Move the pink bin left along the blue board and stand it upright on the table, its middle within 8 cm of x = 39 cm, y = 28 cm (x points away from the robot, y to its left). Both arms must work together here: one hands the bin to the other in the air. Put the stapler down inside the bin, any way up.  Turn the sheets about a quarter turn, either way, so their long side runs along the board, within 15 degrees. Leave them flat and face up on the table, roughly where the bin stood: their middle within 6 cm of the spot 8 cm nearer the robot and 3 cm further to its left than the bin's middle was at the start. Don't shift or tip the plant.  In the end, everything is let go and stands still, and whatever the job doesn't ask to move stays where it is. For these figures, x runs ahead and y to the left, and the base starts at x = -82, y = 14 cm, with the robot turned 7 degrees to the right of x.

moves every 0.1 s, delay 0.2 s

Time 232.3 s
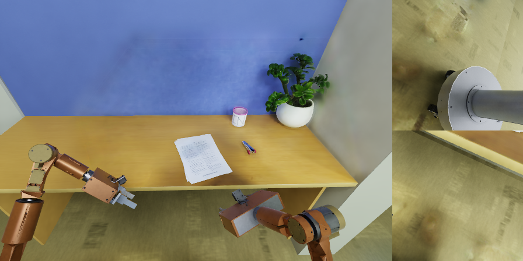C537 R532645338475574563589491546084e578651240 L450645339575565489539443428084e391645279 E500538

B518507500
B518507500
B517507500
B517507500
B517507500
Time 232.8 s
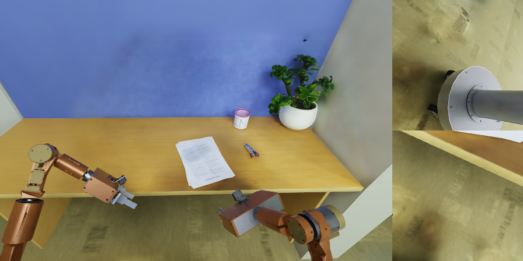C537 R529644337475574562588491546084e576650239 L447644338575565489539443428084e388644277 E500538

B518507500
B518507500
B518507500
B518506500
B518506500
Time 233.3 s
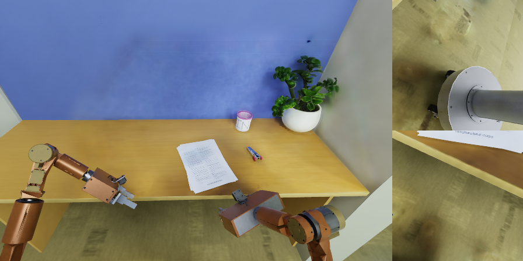C538 R533646338476574563589491545084e578652239 L450646340575565488538443428084e391647280 E500538

B518506500
B518507500
B518507500
B518507500
B518507500
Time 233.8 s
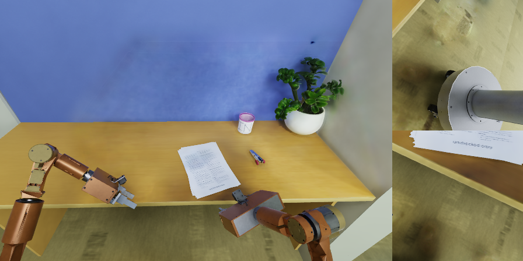C537 R530643337475574563589491545084e576649239 L448644339575565489539443428084e389644278 E500538

B517507500
B517507500
B517507500
B518507500
B518507500
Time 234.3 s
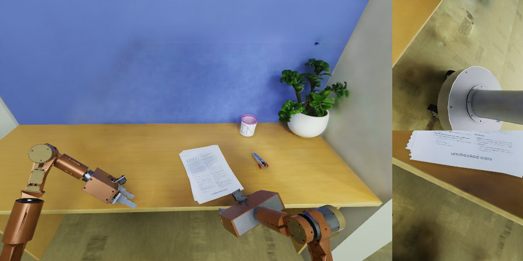C537 R532645335475574563589491546084e578651237 L450645337575565489539443428084e391645277 E500538

B518507500
B518507500
B518507500
B518506500
B518506500
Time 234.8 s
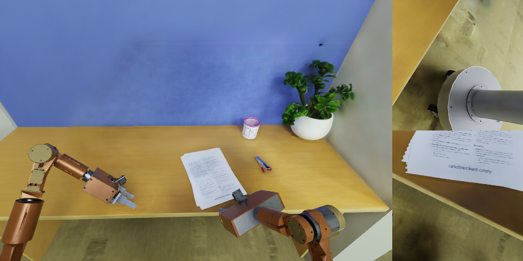C538 R533642337475574562588491546084e580648239 L450643338575565489539443428084e392643277 E500538

B518507500
B517507500
B517507500
B517507500
B518507500
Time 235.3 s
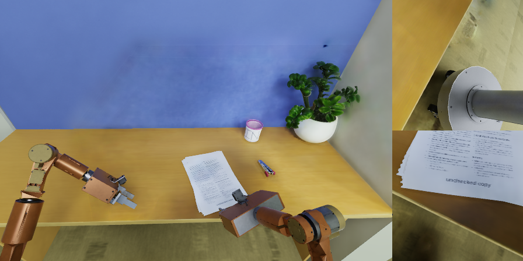C537 R533644342475574563588491546084e579650244 L451644344575565489539443428084e392645283 E500538

B518507500
B518507500
B518507500
B518507500
B518506500
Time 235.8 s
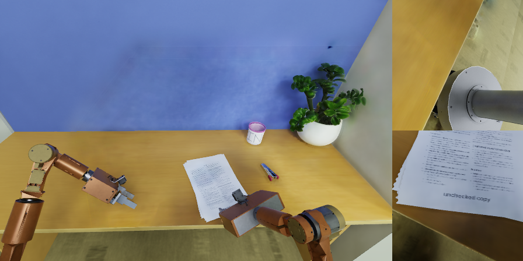C538 R532644338475574563588491546084e578651241 L450645340575565489539443428084e391645279 E500538

B518506500
B518506500
B518507500
B517507500
B517507500
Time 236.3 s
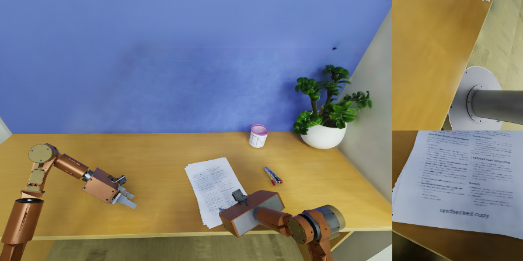C538 R531645337476574563589491545084e576651238 L449646339575565488538443428084e389646279 E500538

B517507500
B518507500
B518507500
B518507500
B518507500
